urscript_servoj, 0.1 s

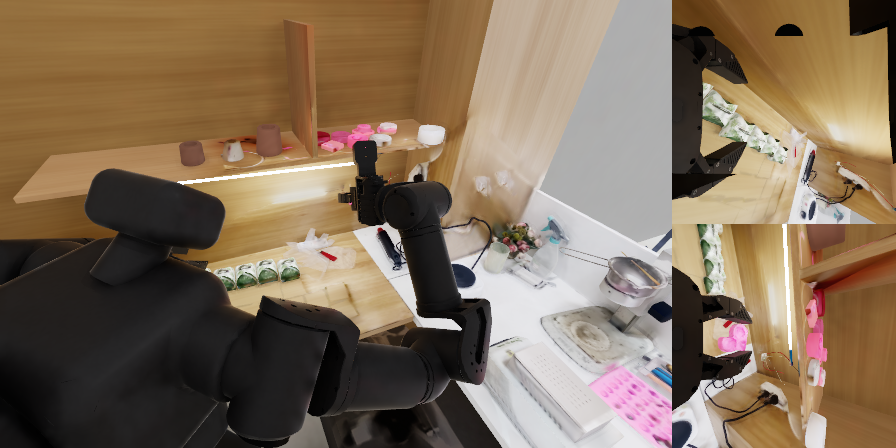R joints -48 -38 14 -118 -94 76 -37, 570 -113 349, 75 45 -48, 53 -85 2, 56. L joints 29 16 37 -150 14 64 -38, 372 333 117, 77 -24 -59, -27 -96 3, 108. Camera -157 -373 799, 74 33 -58, 41 -91 0
servoj([-0.8416, -0.6568, 0.2368, -2.0585, -1.6395, 1.3202, -0.6526]) # right
rq_move(123) # right
servoj([0.5063, 0.2757, 0.6403, -2.6093, 0.2485, 1.1151, -0.6562]) # left
rq_move(0) # left

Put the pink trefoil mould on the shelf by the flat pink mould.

servoj([-1.0112, -0.6831, 0.3088, -1.9399, -1.7664, 1.2655, -0.8013]) # right
rq_move(218) # right
